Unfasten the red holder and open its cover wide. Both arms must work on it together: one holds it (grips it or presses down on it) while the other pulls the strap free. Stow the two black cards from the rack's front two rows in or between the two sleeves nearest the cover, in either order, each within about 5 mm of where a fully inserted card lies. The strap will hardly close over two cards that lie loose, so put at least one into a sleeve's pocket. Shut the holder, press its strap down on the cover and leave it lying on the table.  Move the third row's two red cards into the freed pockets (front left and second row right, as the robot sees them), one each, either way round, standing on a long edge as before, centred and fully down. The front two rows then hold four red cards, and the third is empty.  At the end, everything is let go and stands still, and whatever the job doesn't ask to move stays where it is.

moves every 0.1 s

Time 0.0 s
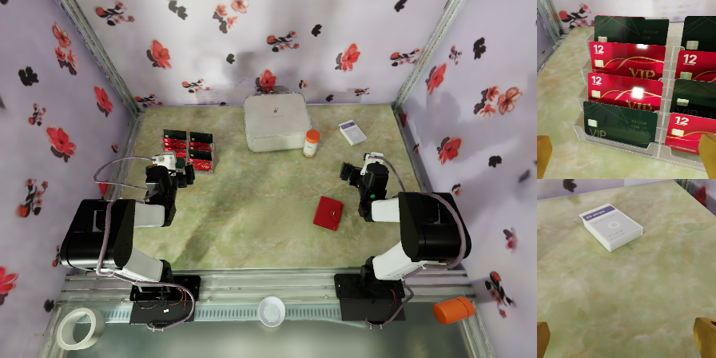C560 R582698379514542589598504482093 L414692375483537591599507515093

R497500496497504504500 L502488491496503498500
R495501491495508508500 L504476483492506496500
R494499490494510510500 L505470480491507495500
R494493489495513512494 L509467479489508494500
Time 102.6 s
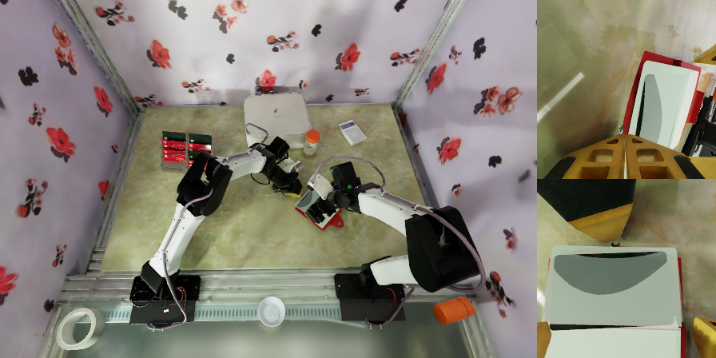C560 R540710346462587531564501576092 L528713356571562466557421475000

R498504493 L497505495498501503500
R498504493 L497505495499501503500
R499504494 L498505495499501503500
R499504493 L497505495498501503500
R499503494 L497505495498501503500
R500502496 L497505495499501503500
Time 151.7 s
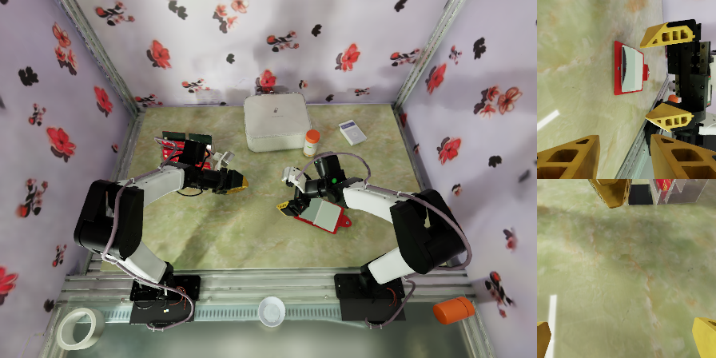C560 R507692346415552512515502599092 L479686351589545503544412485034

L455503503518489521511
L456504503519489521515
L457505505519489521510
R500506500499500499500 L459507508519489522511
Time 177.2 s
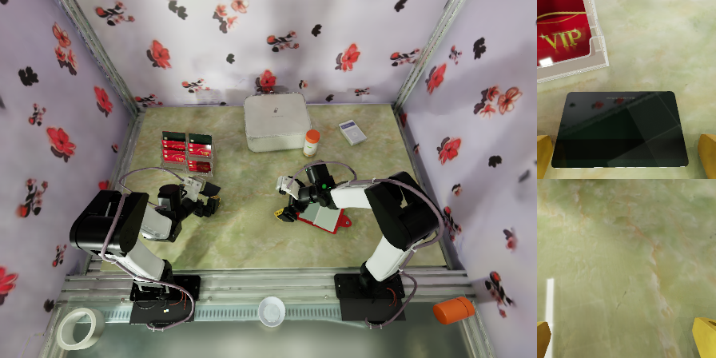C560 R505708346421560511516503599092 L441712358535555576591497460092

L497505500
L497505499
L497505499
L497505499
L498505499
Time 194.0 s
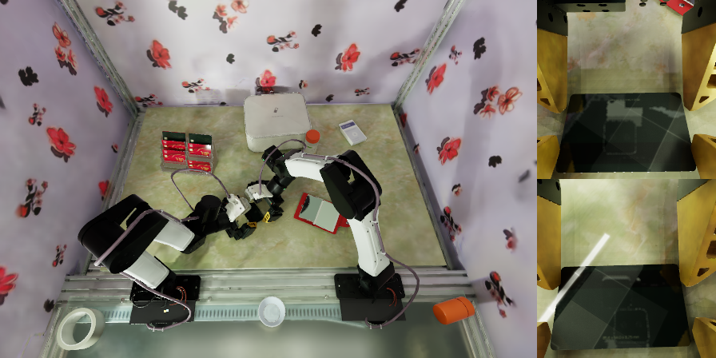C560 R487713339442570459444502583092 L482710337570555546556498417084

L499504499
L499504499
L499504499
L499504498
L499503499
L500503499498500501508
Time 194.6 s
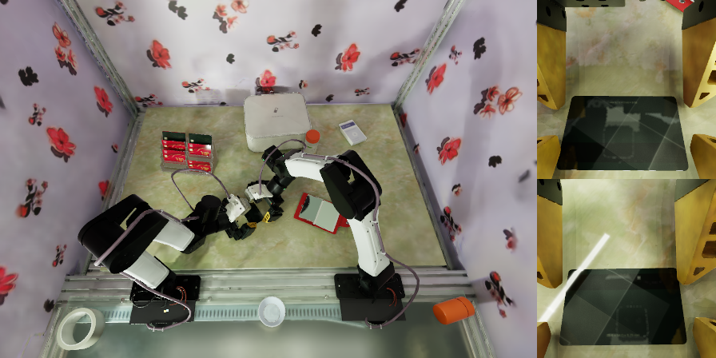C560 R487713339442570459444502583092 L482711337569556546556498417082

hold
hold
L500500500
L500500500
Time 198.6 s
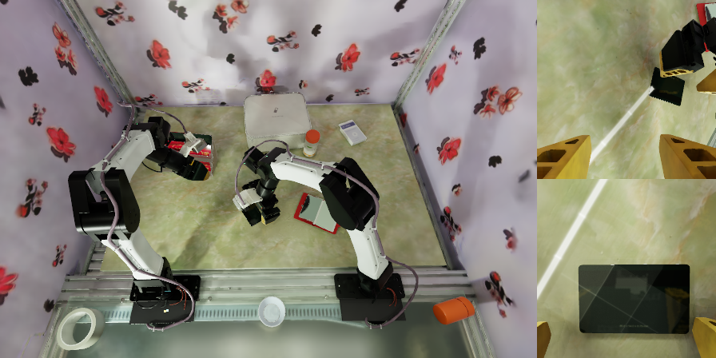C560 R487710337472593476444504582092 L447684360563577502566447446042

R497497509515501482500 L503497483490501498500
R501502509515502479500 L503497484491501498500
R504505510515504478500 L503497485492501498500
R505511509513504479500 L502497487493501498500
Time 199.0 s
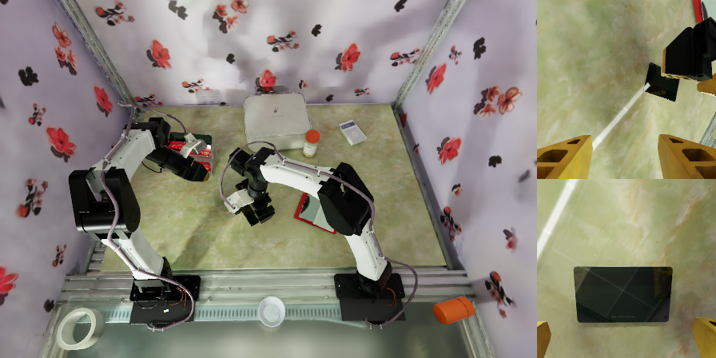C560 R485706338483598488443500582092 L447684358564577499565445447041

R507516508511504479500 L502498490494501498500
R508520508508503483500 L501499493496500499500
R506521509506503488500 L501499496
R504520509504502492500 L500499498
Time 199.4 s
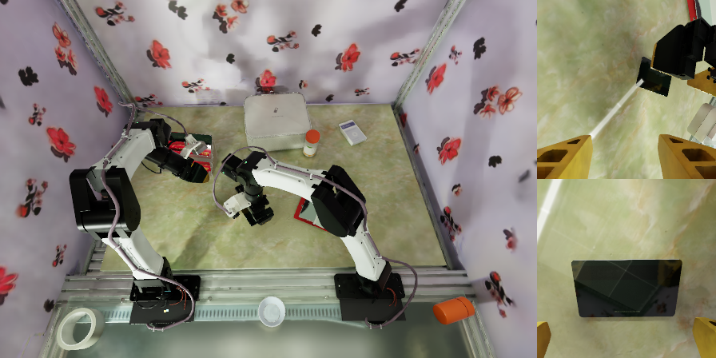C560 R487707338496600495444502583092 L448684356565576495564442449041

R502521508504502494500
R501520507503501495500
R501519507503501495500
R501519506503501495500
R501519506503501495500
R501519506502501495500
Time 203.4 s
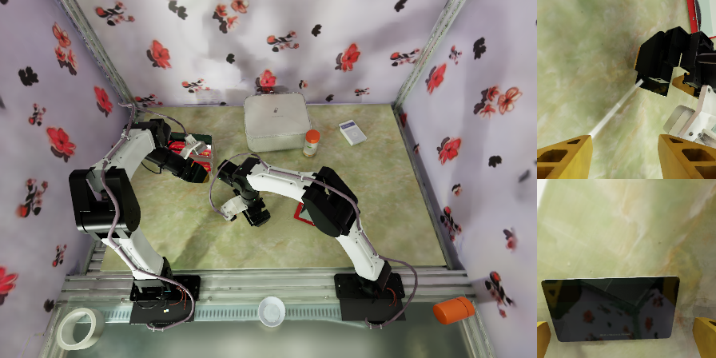C560 R484713339499600500445499583092 L448684356565576495564442450041

R505512496498501497500
R504510497
R503506498
R501503498
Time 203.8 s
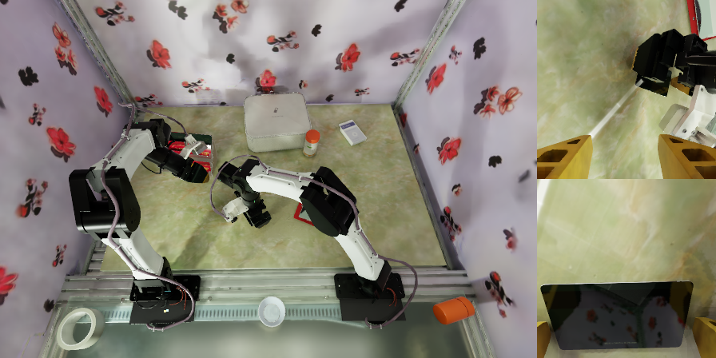C560 R485715338500600499446501584092 L448684356565576495564442450041

R502503499
R502503499
R502503499500500500500
R502503499
R502503499
R502503499
R502503498
R502503498
R502503499
R502503499
R502503499
R502503499
R502503499
R502503498500500500495
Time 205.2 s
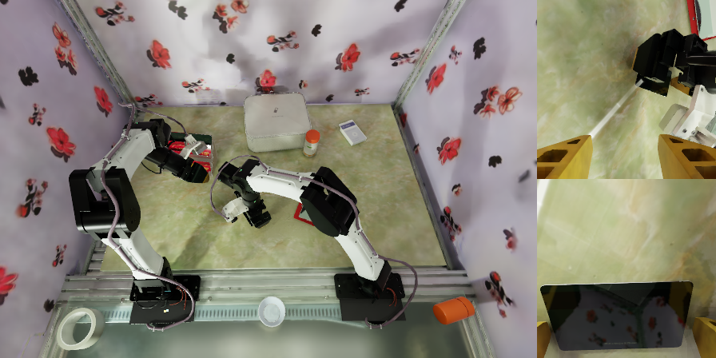C560 R485715338500600499446501584092 L448684356565576495564442450041

R502503499500500500495
R502503499500500500492
R501503499500500500492
R501503499500500500492
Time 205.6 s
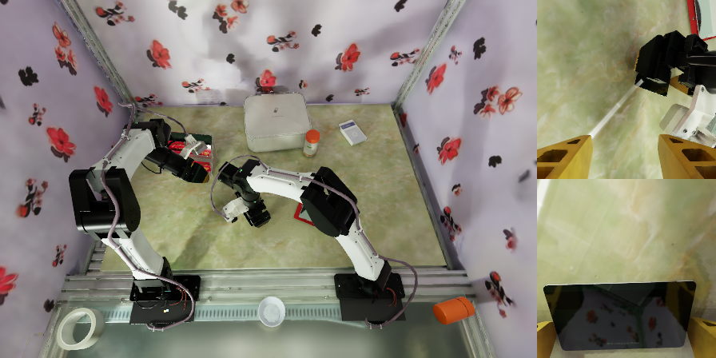C560 R485715338500600499446501584085 L448684356565576495564442450041

R501503499500500500492
R501503499500500500495
R501503499500500500495
R501503499500500500506
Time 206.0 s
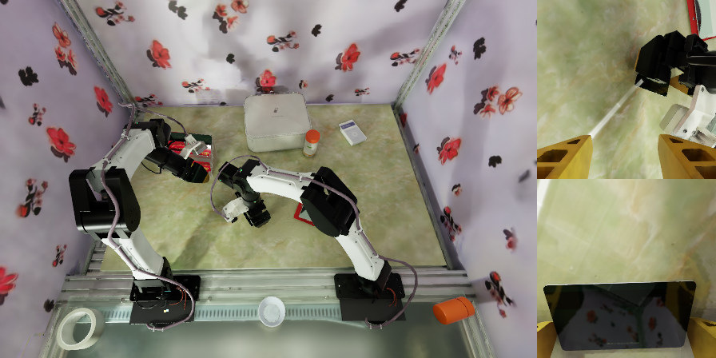C560 R485715338500600499446501584084 L448684356565576495564442450041

R502503499
R501503499
R501503499
R502503499
R501503499
R501503499
R502503499
R501503499500500500514
R502503499
R502503499
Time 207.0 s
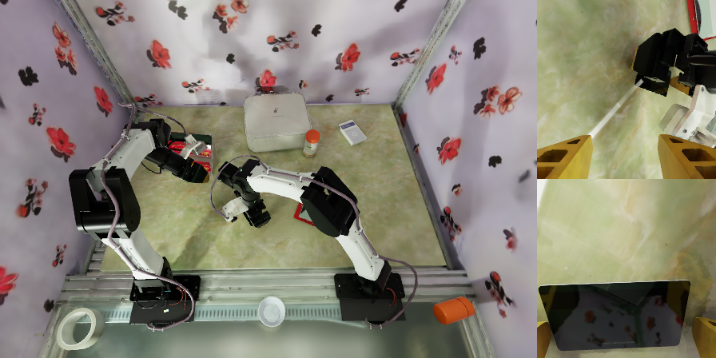C560 R485715339499600500446500584091 L448684356565576495564442450041

R503504497499500499496
R503504497499500499495
R503504497
R502503498
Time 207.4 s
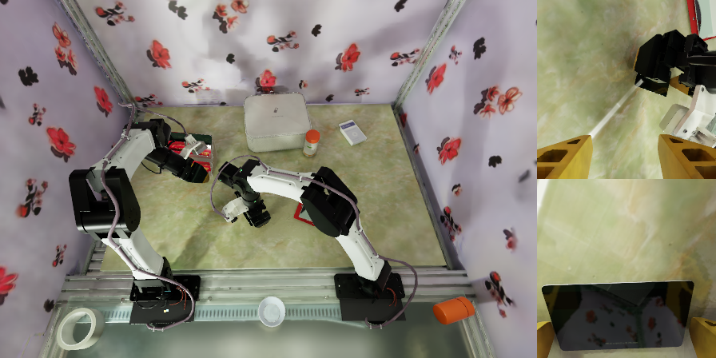C560 R485715338499600499446500584088 L448684356565576495564442450041

R502503498
R502503498
R502504498
R502504499
R502504498
R502504498
R502504498
R502504498
R502504499
R502504498
R502504498
R502504498
R502504498499500499495
R502504498499500499495
R502504499499500499492
R502504500500500499495
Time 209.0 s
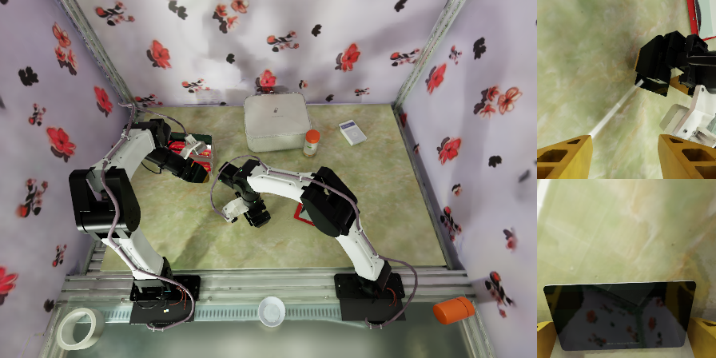C560 R485715338500600499446501584085 L448684356565576495564442450041

R501503500500500499495
R501504499500500499506
R502504499
R502504500
R502504500
R501503499
R501503500
R502503500
R502503500
R502501500
R501497499
R503495500500501499500
R505493501500503499500
R510493503500508499500
R515493505500513499500
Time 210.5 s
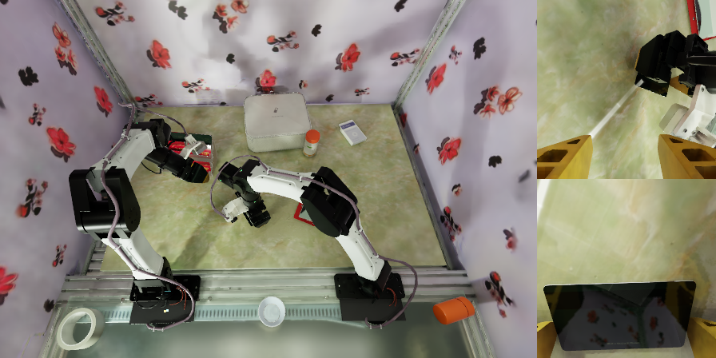C560 R486715338500600499448501585084 L448684356565576495564442450041

R520493506500516499500
R524493508499519499500
R527493509499520499500
R528493511500520499500
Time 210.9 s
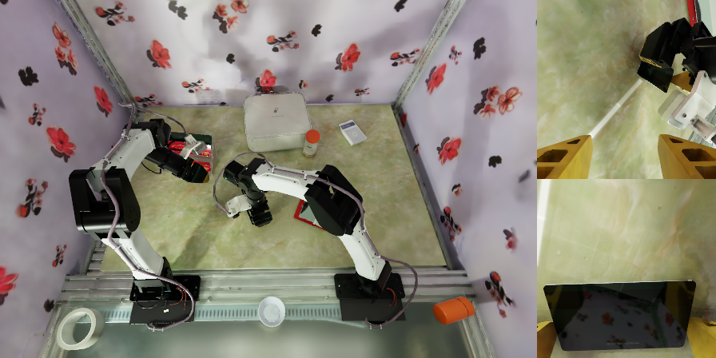C560 R489715340498600498462501593084 L448684356565576495564442450041

R529493511500521498500
R529492512500522498500
R530493512500522498500
R531493512500522498500
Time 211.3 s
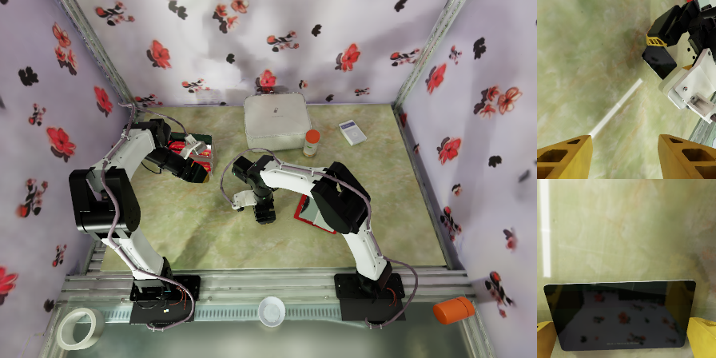C560 R494715342497600498480502598084 L448684356565576495564442450041

R531493512500522497500
R530493512500522497500
R530493511501522497500
R531493511501522497500
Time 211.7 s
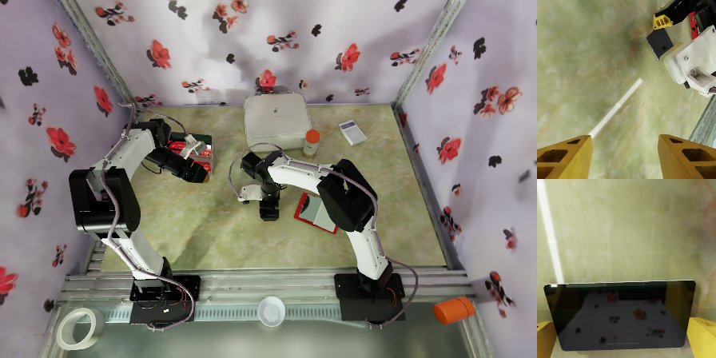C560 R499715344497600497496503600084 L448684356565576495564442450041

R532492511501523497500
R531492512501523497500
R531492512501523497500
R500500500500500500500
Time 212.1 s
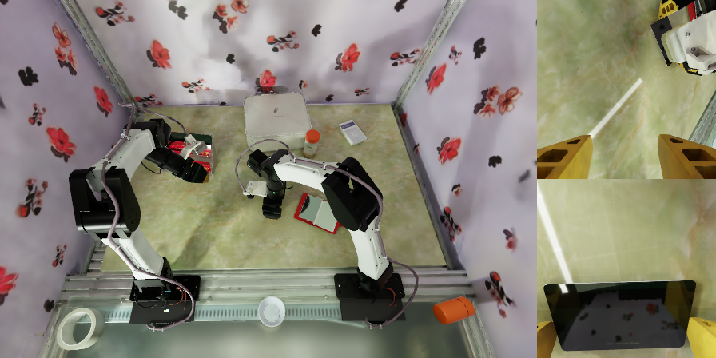C560 R504715346497600497514503599084 L448684356565576495564442450041

R500500500500500500500
R498500499500497500500
hold
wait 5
R500496501
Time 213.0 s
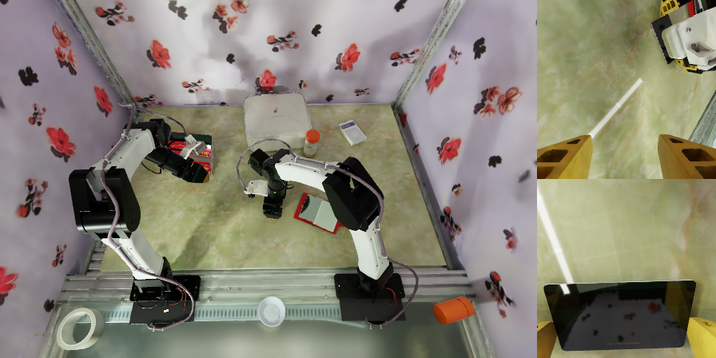C560 R504715347497600497514503599084 L448684356565576495564442450041

R500493501
R500489501
R500486501
R502484502500501500500
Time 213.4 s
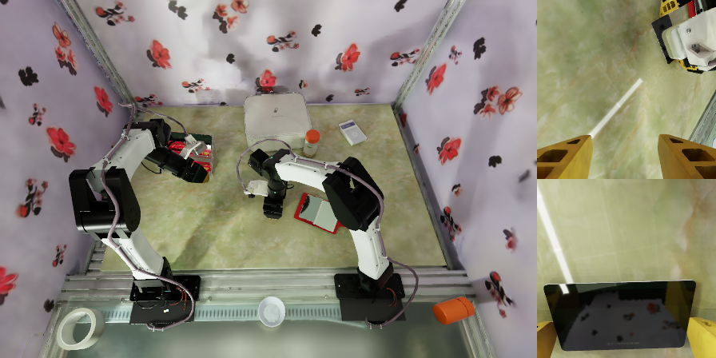C560 R504715347497600497513503599084 L448684356565576495564442450041

R505483503500503500500
R510483505501507500500
R514482506501509500500
R519482507501512500500
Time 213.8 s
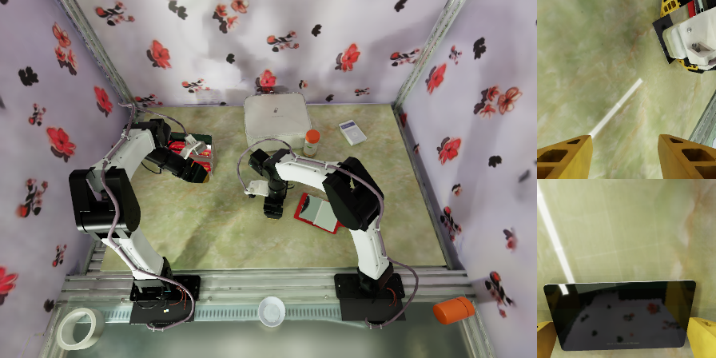C560 R505715347498600497515504599084 L448684356565576495564442450041

R523482508502515499500
R525482507502516499500
R525481506502516499500
R525481506503515499500
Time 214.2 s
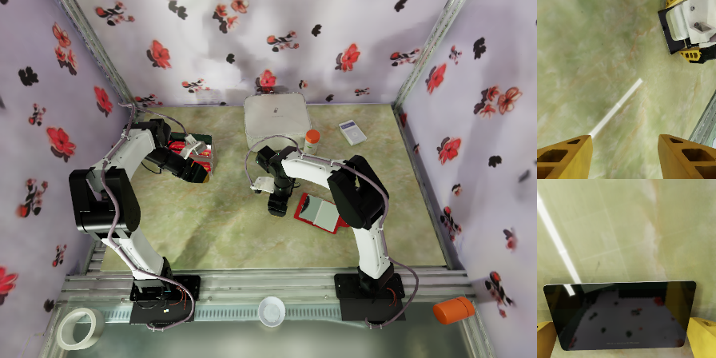C560 R510715348498600496526505596084 L448684356565576495564442450041

R525481506503514500500
R525480503503512500500
R524479502504510500500
R522479500504507501500
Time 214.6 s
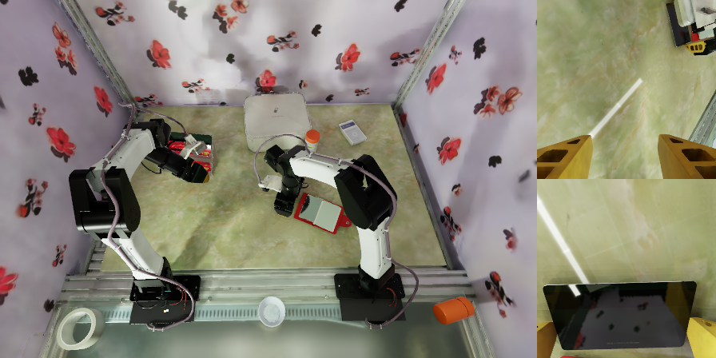C560 R517715348500600494534505594084 L448684356565576495564442450041

R521478500505506501500
R519478500506504502500
R518478502506504502500
R519479502506503502500
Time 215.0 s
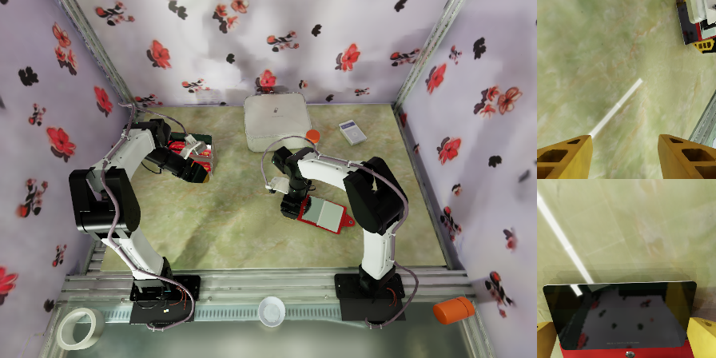C560 R522714345500600494536506593084 L448684356565576495564442450041

R520480502506502502500
R520480500505502502500
R519480501506501502500
R518480502506501502500
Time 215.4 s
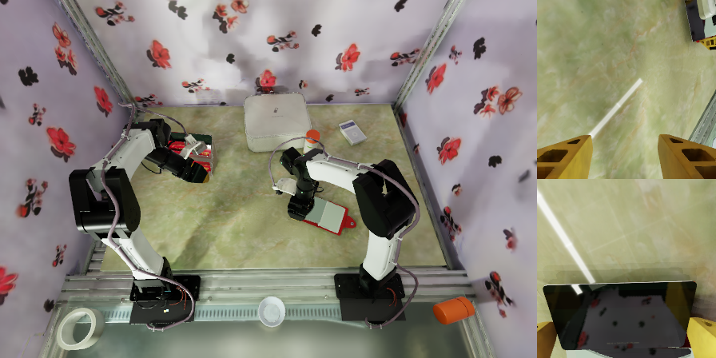C560 R528713343500600494538506592084 L448684356565576495564442450041

R519481501506501502500
R518482502506501502500
R518482501506501502500
R518483502507500502500
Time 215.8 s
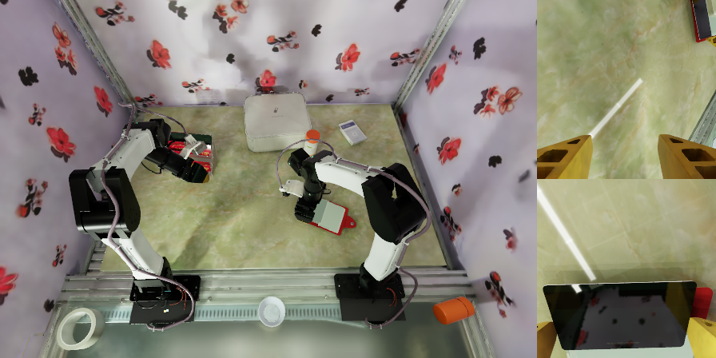C560 R534712341500600493538506592084 L448684356565576495564442450041

R518484501507500502500
R518484502507500502500
R518485502506501502500
R519485502506501502500
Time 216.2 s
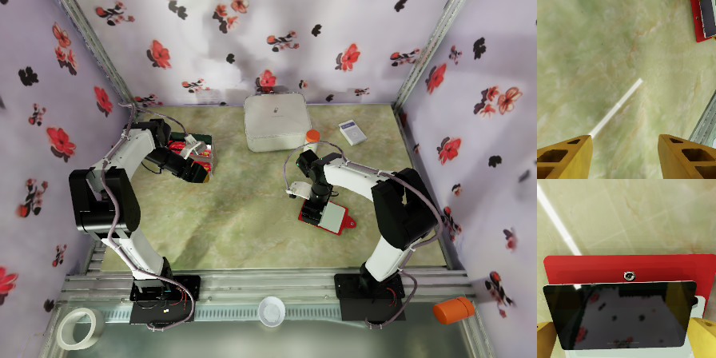C560 R539711339500600494538506592084 L448684356565576495564442450041

R519486500506501502500
R519487499506500501500
R519487499506500501500
R519487500506500501500
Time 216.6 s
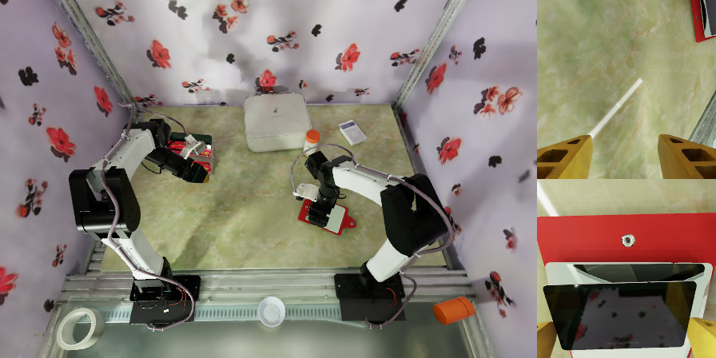C560 R544711337499600494538506592084 L448684356565576495564442450041

R520487500506501501500
R518487501506500501500
R516487501506500501500
R512488503506500501500
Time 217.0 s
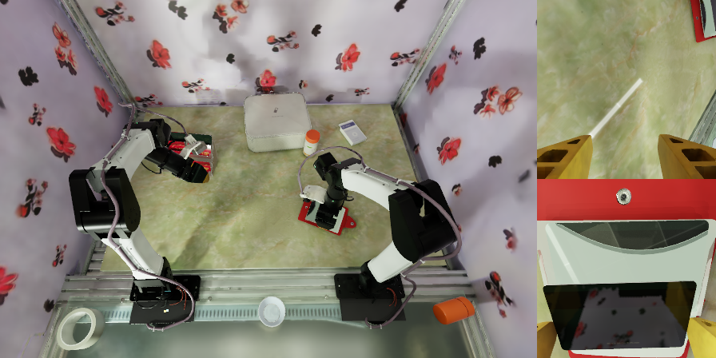C560 R549711335499600494538506592084 L448684356565576495564442450041

R511489502506500501500
R510489503506500501500
R509489503506501501500
R509489504506501501500
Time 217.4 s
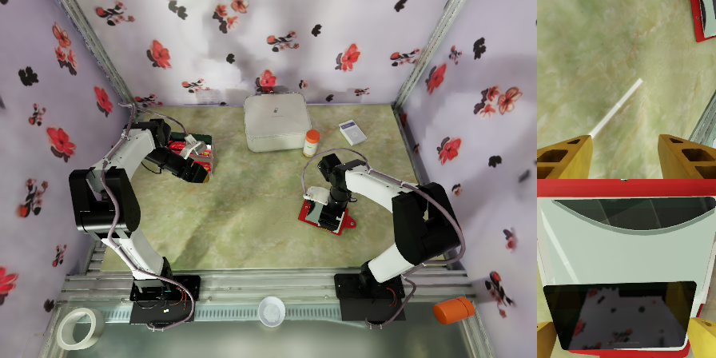C560 R551711335499600494537506593084 L448684356565576495564442450041

R510490503506501501500
R509490503506501501500
R507490504506501501500
R504489505505501501500
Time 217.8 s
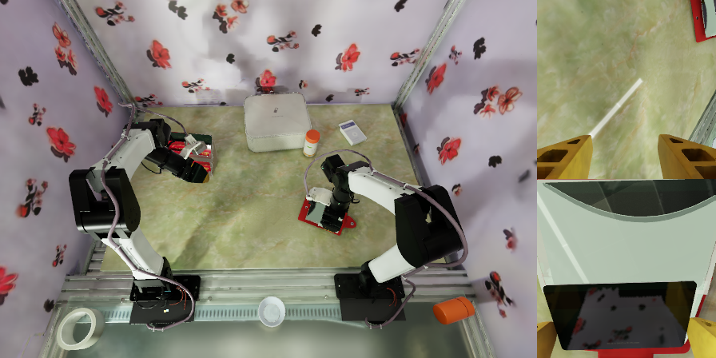C560 R553711334499600494537506593084 L448684356565576495564442450041

R503489506505501501500
R503489505505501501500
R503489505505502501500
R503490505505501500500
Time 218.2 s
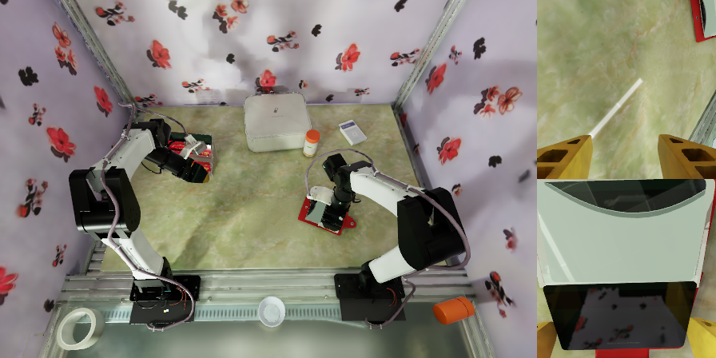C560 R554709335498600497538503593084 L448684356565576495564442450041

R502493503503501500500
R501497501
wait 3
R503500499
R505500497
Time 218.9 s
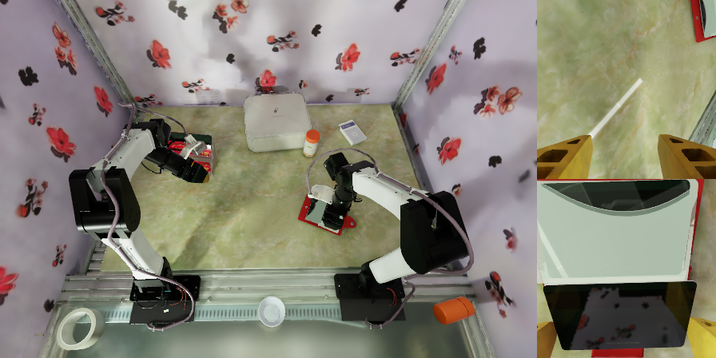C560 R554708336498600499538501592084 L448684356565576495564442450041

R506500496
R507500494
R507502492499499501500
R508502491
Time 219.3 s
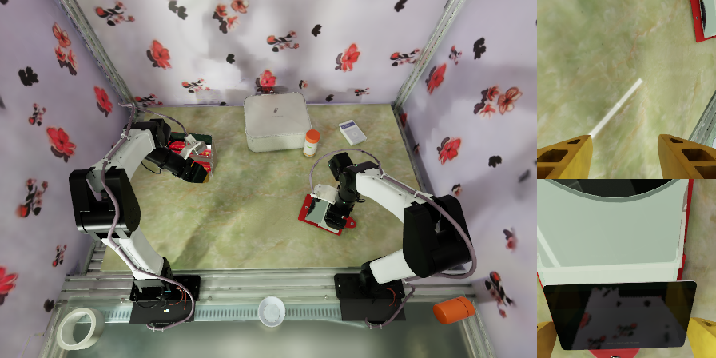C560 R556708335498600501540500592084 L448684356565576495564442450041

R507503491
R505503492
R503506493498499502500
R501508494498499502500
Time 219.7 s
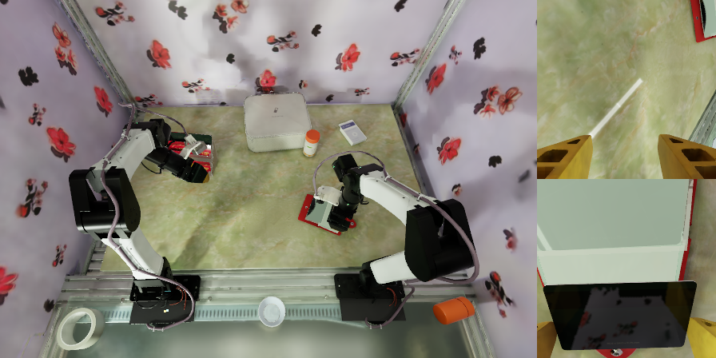C560 R559708334498600500540501592084 L448684356565576495564442450041

R499509496499499503500
R497510498500498503500
R496508500501499504500
R496506501501499504500
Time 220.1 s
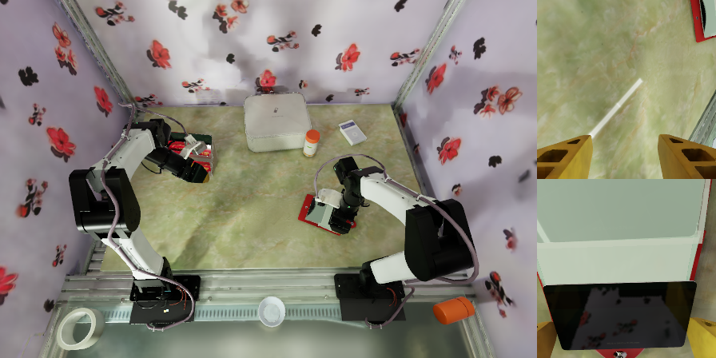C560 R560710333498600499540501592084 L448684356565576495564442450041

R495504501501499504500
R495503501500499503500
R494503500500499503500
R494502500500499503500
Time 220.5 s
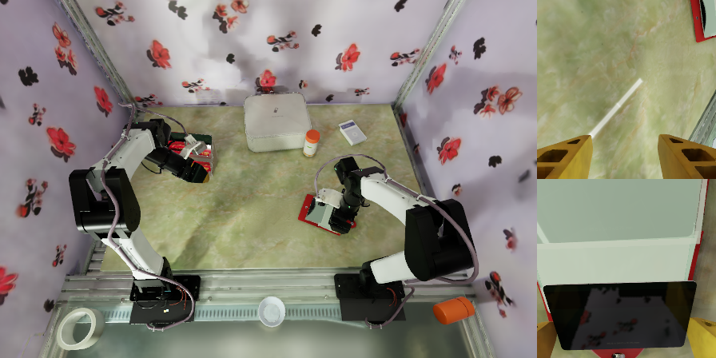C560 R560710333498600500540501592084 L448684356565576495564442450041

R495502500500499503500
R496502500
R497502500
hold
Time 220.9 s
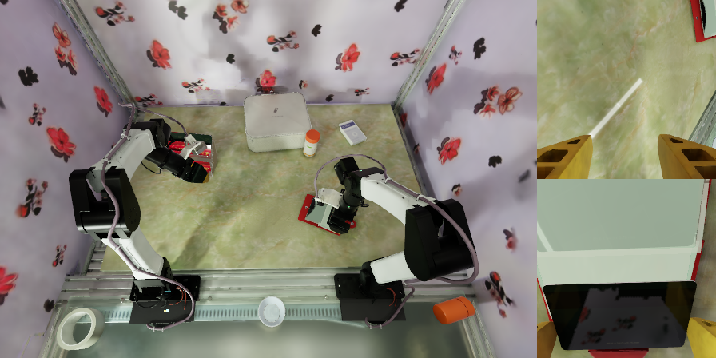C560 R559710333495600500539502592084 L448684356565576495564442450041

hold
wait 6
R501503499
R501505498500499500500
R500507498
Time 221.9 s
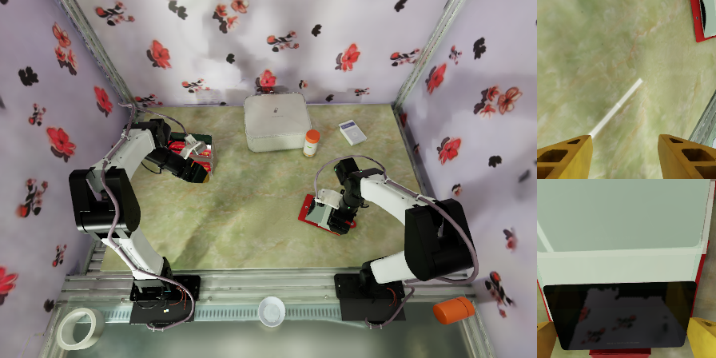C560 R559711332495600500539502592084 L448684356565576495564442450041

R500507500
R499506502
R499506502
R499505502
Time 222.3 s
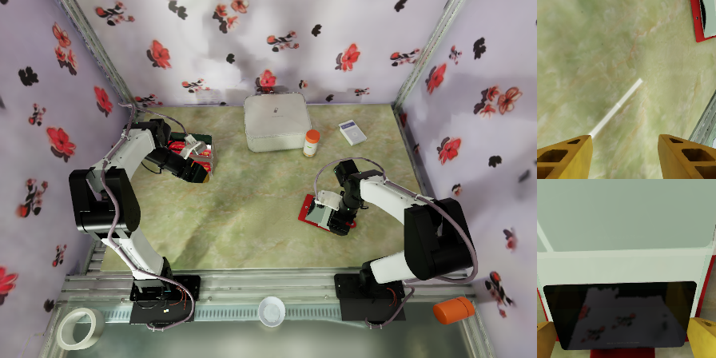C560 R559713332495600500538502592084 L448684356565576495564442450041

R500505501
R500504500
R500504500
R500504500
R500504500
R500504500
R500504500
R500504500
R500504500
R500503500500500500514
R501502500
R501500500499500500506
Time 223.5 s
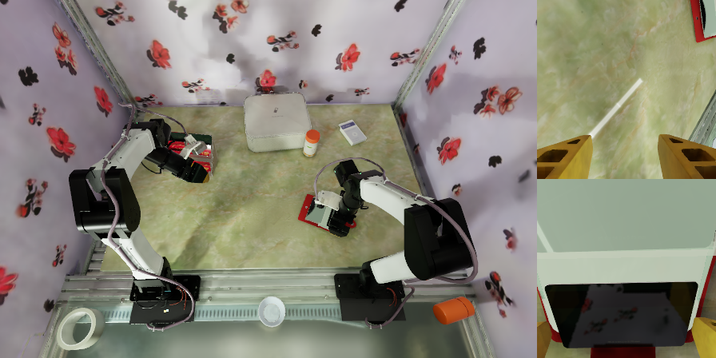C560 R559713332495600500538502592091 L448684356565576495564442450041

R501499501
hold
R499499502
R499499502
R499499502
R500495502
R501490503
R502487503501499502500
R502484503502499504500
R504485501505500509500
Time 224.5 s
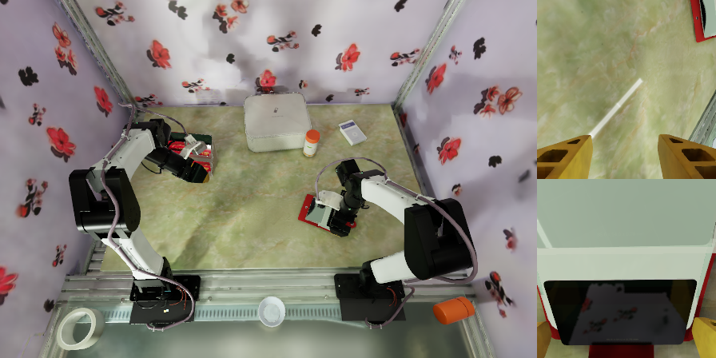C560 R559712332493600499538503593091 L448684356565576495564442450041

R504485501507500515500
R504486499509500519500
R502491497510498520500
R499493498511497521500
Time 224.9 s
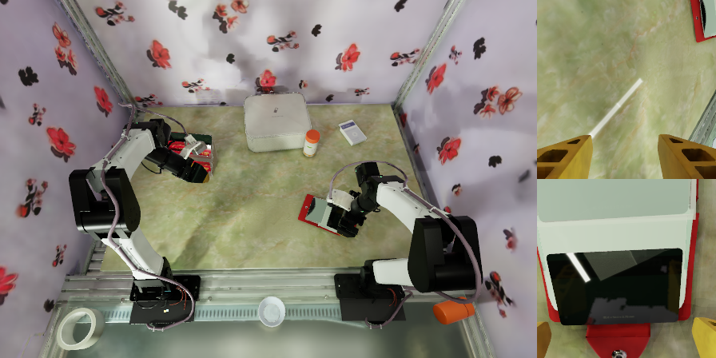C560 R562710332479598504540504591091 L448684356565576495564442450041

R497492501512496522500
R497490503513496522500
R496489503514496523500
R496489502515496523500
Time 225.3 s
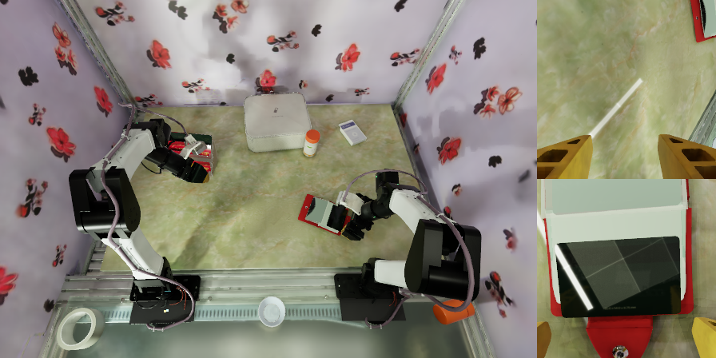C560 R564710330458590512540507591091 L448684356565576495564442450041

R496489502515496523500
R496489503515496523500
R496490502514496523500
R494492501511496517500
